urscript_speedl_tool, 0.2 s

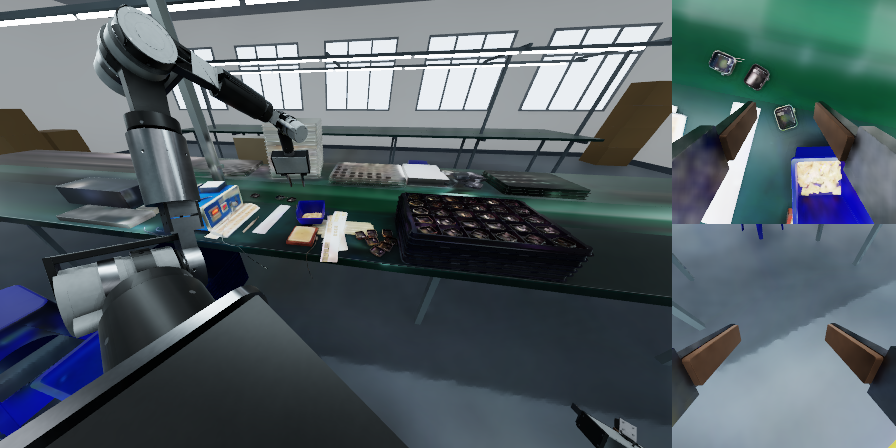R 754 780 147, 46 65 61, 78 2 -62, 74. L -180 317 828, 0 91 42, 100 -1 2, 51. Base. Head 40 33. Camera 438, 0 54 84, 100 0 0

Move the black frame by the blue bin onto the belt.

speedl(in_tool([0.000, 0.000, 0.000, 0.00, 0.00, 0.00]), a=5) # right
rq_move(0) # right
speedl(in_tool([-0.053, 0.020, 0.066, 0.51, 0.03, -1.04]), a=5) # left
rq_move(86) # left
set_base([0.000, 0.000, -0.02])
set_head([0.00, 0.00])
